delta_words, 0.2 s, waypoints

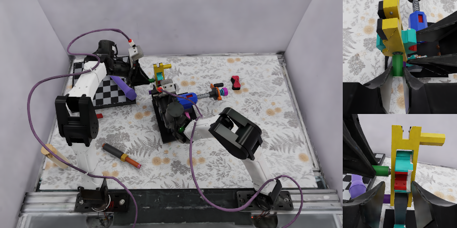R -63 780 606, -28 -16 95, 96 -2 28, 42. L -116 768 627, 91 39 16, 24 -16 -96, 16. Camera 963, -2 86 51, 100 2 0

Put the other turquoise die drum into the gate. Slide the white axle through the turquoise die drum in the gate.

R right 2 down 1 cw 1 open 1 L right 8 up 1 away 3 tipaway 1 cw 2 tipright 2 close 16
